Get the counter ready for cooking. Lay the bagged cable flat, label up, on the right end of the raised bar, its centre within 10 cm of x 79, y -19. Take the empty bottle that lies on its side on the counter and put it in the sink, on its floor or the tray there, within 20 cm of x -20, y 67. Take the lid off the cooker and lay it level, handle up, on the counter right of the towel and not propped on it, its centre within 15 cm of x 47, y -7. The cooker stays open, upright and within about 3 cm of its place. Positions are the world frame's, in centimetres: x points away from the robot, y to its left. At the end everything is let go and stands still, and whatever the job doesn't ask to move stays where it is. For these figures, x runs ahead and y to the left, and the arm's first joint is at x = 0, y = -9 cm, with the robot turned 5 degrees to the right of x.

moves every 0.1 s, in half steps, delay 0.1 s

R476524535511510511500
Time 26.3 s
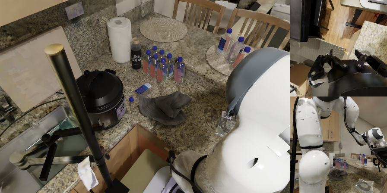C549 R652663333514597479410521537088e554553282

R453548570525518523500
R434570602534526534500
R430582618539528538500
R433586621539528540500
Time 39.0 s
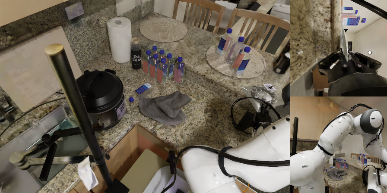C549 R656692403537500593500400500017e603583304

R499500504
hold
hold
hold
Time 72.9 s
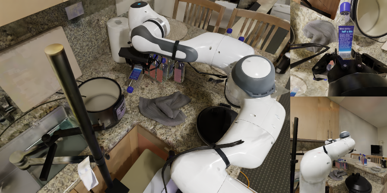C549 R486664426496600502402496521058e577604346

R369432381507424504490
R359442386507428504490
R350456392508434502490
R344464398508438502490
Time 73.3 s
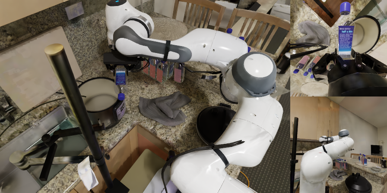C549 R464655408494600504401495486058e571600346

R339476405508444502490
R335482413510448503490
R333496422512452503490
R329506436514456502490
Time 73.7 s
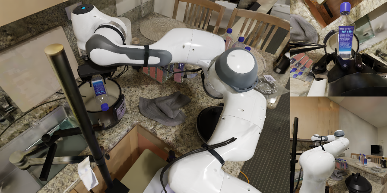C549 R439654390494600505408496461058e557599349

R325526449514460502490
R322540454513462504490
R324560461513466504490
R329574467513470504490
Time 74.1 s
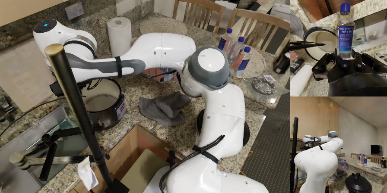C549 R415661377494599510416500445058e537601350

R342598472513474504490
R351620477511478505490
R372646483509482507490
R389670488504486507490
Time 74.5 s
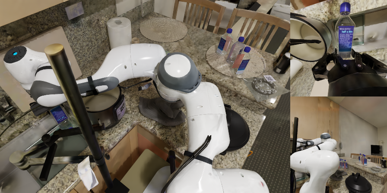C549 R394677370494598518422507437058e519606349

R412688494500490508490
R430698497497494510490
R446704500495496511490
R459706499495498511490
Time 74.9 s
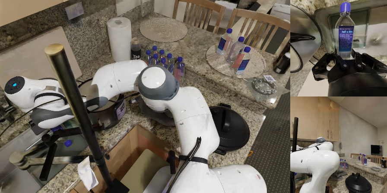C549 R386704369493598521425509434058e509618348

R466708497492498512490
R471708492492500512490
R470696489490500514490
R468684487490500514490e458600472
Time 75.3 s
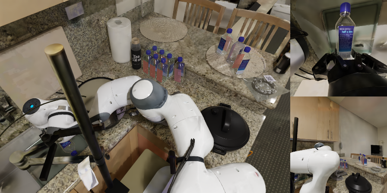C549 R385733369491598519426506433058e505633347

R467654485490500514490e455582467
R466628488491498510490
R466592486492498508490
R467568485492498508490
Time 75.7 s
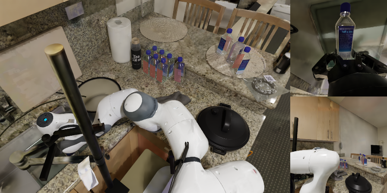C549 R383754368488598517425502434058e500643344

R471552486492496508490e466526472
R477544485492496506490e470514475
R482532489495494505490
R486518492497494503490
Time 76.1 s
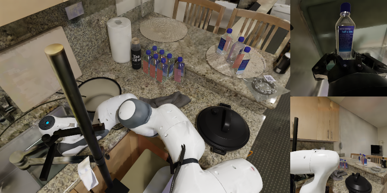C549 R381760368487598515424499435058e497646341

R488510492497494503490
R492508492497494503490
R494510490497494503490
R495510488497494503490
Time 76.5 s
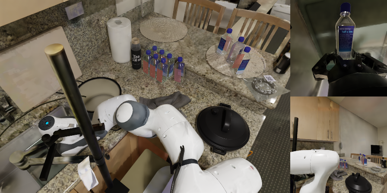C549 R380759368486598515424499435058e496647340

R497510489497494503490
R496506491
R497504495
hold
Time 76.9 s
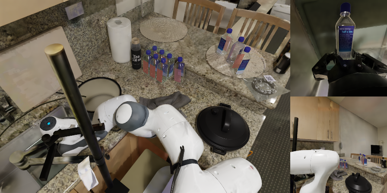C549 R380761367484598513426497433058e496647340

hold
hold
hold
R500500500500500500522
R502498501500500500522
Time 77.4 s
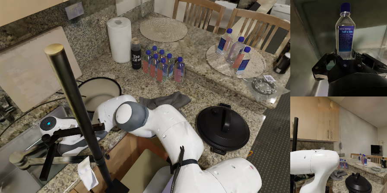C549 R379761367484598513426497433058e495647340

R504486501500500500522
R508474500500500500514e502462509
R511442505503502497500e504436514
R514412508505500495500
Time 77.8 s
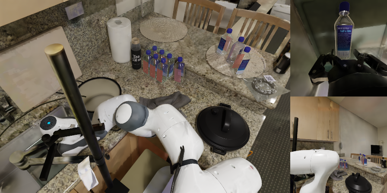C549 R379759367483598513426496433080e495644340

R516376509508500492500
R524352505509502490500
R535328501508504488500
R538308496506504487500
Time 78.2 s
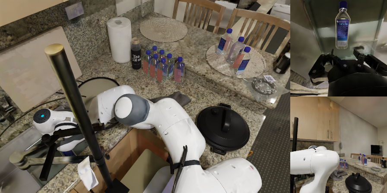C549 R377741370483597516427499432080e497632342

R541296493504504487500
R546292492503504488500
R544354491503502488500
R542418491503500490500
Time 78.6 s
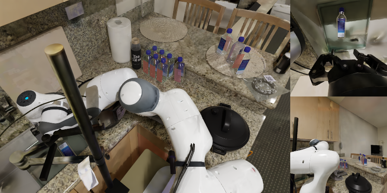C549 R377711370486597518425501434080e500617343

R538474490500500492500
R532504488498500493500
R527510491498500493500
R522506494
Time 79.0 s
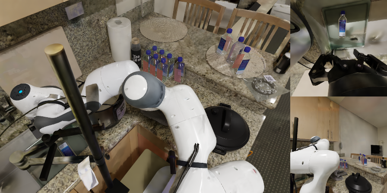C549 R380708370488597519426504433080e503611342

R516500496
R507494496
R501492498
R498494499
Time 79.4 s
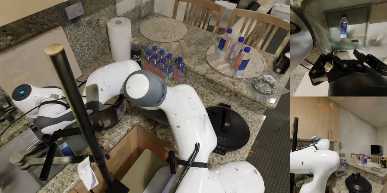C549 R383708369490598518426505433080e504610343

hold
R498502501
R497504503
R497504503
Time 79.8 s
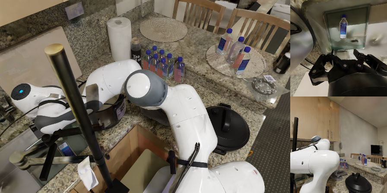C549 R383707369490598518426505433080e504610343

R497504503
R498502501
hold
hold
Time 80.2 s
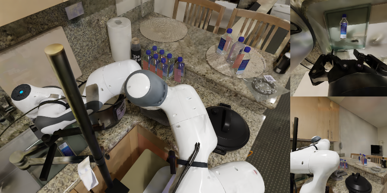C549 R383708369490598519426505433080e504611343

hold
hold
hold
hold
hold
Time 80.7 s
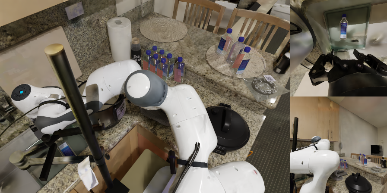C549 R383708369490598519426505433080e504611343

hold
hold
hold
hold
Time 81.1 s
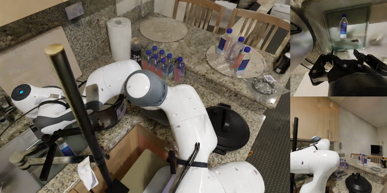C549 R383707369490598519426505433080e504611343

hold
hold
hold
hold
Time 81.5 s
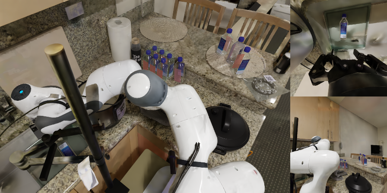C549 R383707369490598519426505433080e504611343

done
